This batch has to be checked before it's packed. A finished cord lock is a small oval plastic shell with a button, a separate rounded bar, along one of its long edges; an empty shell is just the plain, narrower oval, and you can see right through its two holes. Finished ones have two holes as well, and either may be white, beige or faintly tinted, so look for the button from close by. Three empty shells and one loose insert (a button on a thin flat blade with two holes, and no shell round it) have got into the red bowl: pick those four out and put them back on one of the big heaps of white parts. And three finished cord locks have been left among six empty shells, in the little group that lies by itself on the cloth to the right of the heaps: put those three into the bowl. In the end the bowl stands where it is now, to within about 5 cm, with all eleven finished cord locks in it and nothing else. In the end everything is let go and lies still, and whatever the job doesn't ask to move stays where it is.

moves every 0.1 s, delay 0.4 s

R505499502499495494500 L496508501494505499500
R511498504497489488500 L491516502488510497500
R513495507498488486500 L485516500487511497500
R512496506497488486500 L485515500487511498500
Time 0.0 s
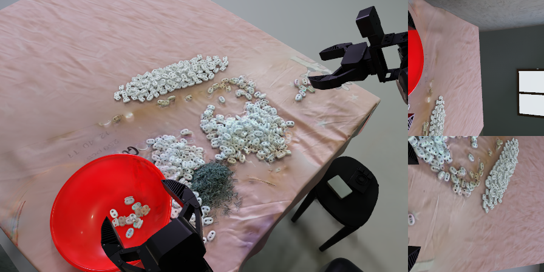C558 R568659395429559538548501588095e644650310 L469621295441525577579502561094e543652202

R512498505497487486500 L485517500486511498500
R513497507497488486500 L486517501486511497500
R513498506497488486500 L486517501487511497500
R513497506497488486500 L486517501487511497500e456463481
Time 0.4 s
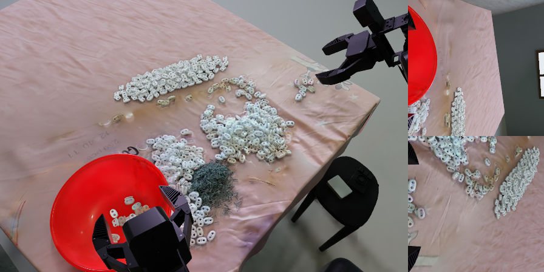C558 R573658396436573523532498595095e652643325 L466628296455541579589507546094e529647199

R513497506497487486500 L487519501486511497500e457458482
R513497507497487486500 L484518499486511498500
R508499505499493492500 L487518501486512497500
R503500502 L486519500485511497500
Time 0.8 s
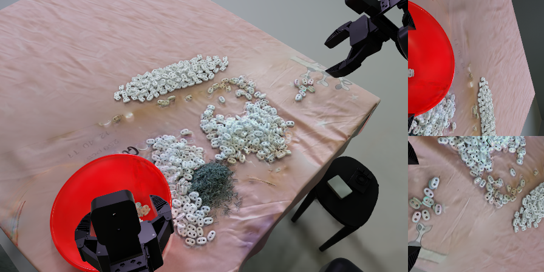C558 R579656398449586508514499599095e660630341 L462636297472558576596510527094e511635194

Re506491504 L486518500486511497500
Re507489505 L486518500486511498500
L490510500492506499500
L491508500493505499500
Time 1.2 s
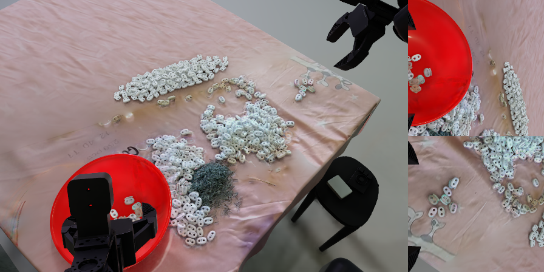C558 R582655400459591502503500600095e662620349 L457644297488574566599509509094e497619190

L492511500491507498500
L491511500491507499500
L494505500495504500500
Re503492504 L495505501496503499500
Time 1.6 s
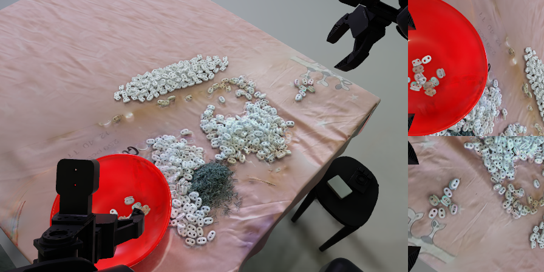C558 R582656400459591501503500600095e663619350 L454649297498583556600506495094e489608193

Re503492504 L496505501496504499500
L496505501496504499500
L496505500496503499500
L496505500496503499500
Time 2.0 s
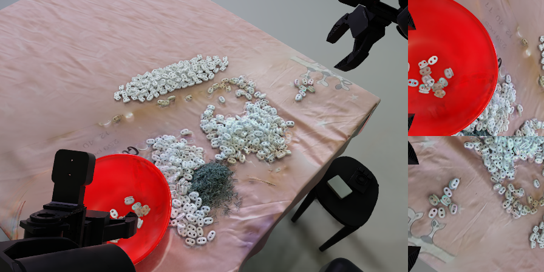C558 R582656400459591501503500600095e664618350 L451653297503588548599503487094e487603198

L496505501496503499500
L496504501497502500500
L498502501
hold
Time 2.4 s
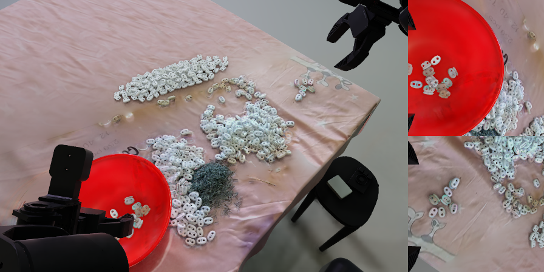C558 R582656400459591501503500600095e664617350 L450655297507590543598501482094e486601201

hold
hold
L505510498502502499464
L510520495504504499464
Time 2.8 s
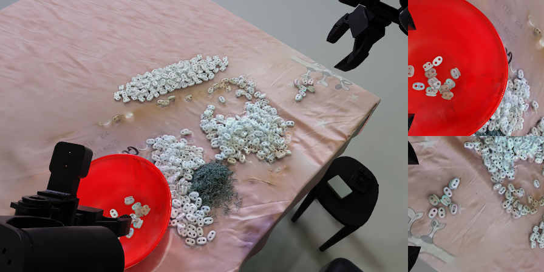C558 R582656400459591501503500600095e665617350 L449656297508591540598500480094e485601203

L511526491503503499468
L511522493503503499483
L509517495503502499500
L504510496
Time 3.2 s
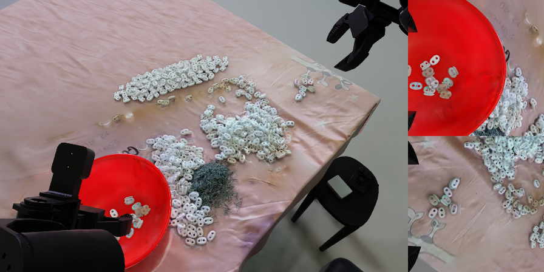C558 R582656400459591501503500600095e665617350 L451660297510590543597500477075e486602201

L504508497501501499500
L504508498
L503509496501501499500
L503507497
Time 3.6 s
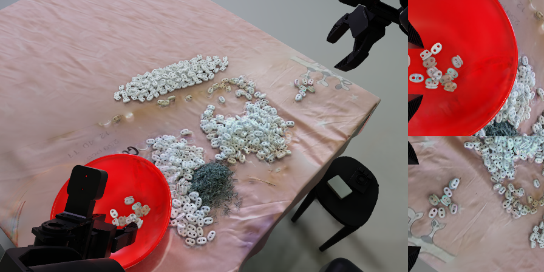C558 R582656400459591501503500600095e665617350 L454666295512588545597500474058e488605196

L502508496501501500500
L503508497
L503508497501500500500
L502504498
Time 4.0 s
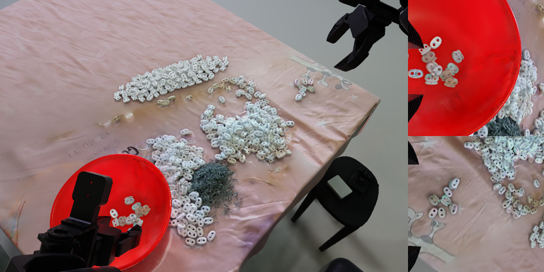C558 R582656400459591501503500600095e665617350 L456669294514587547596500472058e489607194

L501502498
hold
hold
hold
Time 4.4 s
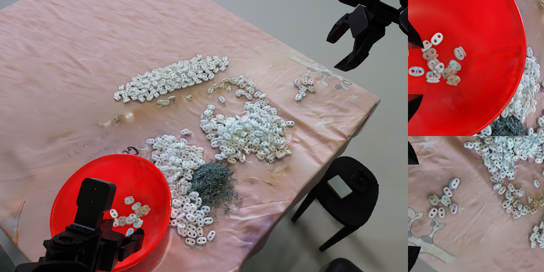C558 R582656400459591501503500600095e665617350 L457672294514587548596500471058e489608193

L500503501500502500464
L501506502500503500464
L501508503500503499473
L501508504500504499490
L500509502
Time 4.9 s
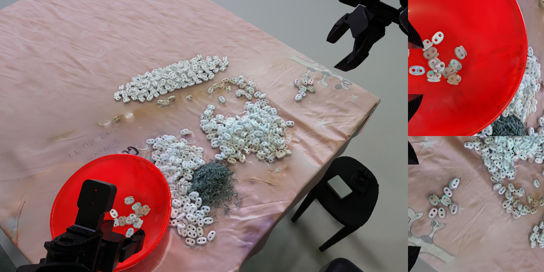C558 R582656400459591501503500600095e665617350 L457672294514587548595501470050e489608193

L500509501
L500509500
L500508499
L500507499
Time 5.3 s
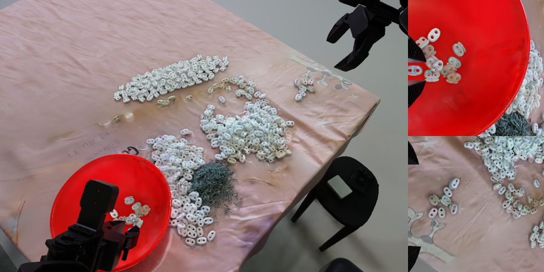C558 R582656400459591501503500600095e665617350 L457675295517586547594500466023e490609194

L500508500
L501509500
L501507500
L500505499
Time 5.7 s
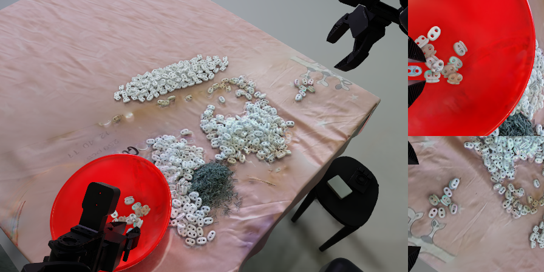C558 R582656400459591501503500600095e665617350 L457678295517586547594500466023e490610195

L501505498
L501505498
L501505498
L501505498
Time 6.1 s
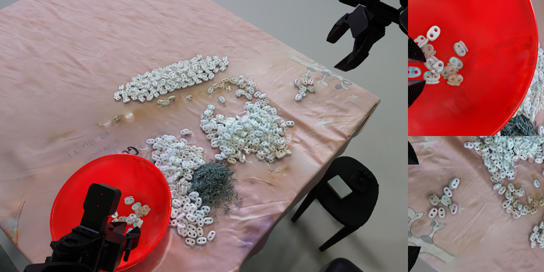C558 R582656400459591501503500600095e665617350 L457679296517586548594500466023e490611195

L501505498
L501505498
L501505498
L501505498
L501504498
L501504498
L501504498
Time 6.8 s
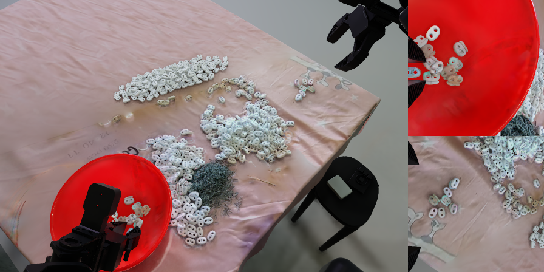C558 R582656400459591501503500600095e665617350 L457679296517586548594500466023e490611195

L501504498
L501503498
L501502498
L501502498499500500485
L501502498499500500485
L500502498499499500489
L500503498
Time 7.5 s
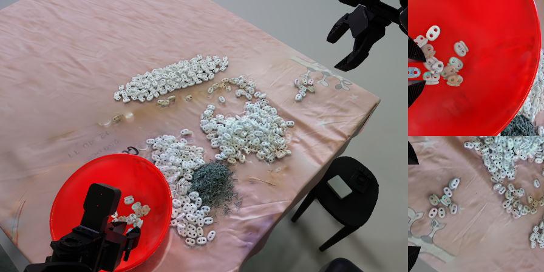C558 R582656400459591501503500600095e665617350 L457679296517586548594500466023e490611195

L500503498
L500503498
L500497498499500500505
L500492498
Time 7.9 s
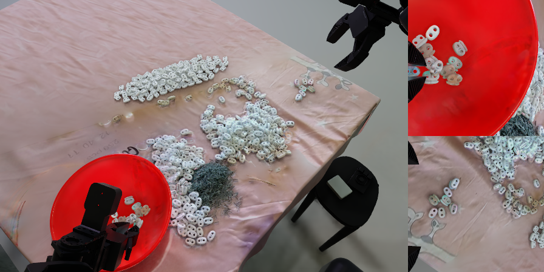C558 R582656400459591501503500600095e665617350 L457679296517586548594500466013e490611195

L500481498
L499469501
L498476503
L498489503
L500497501
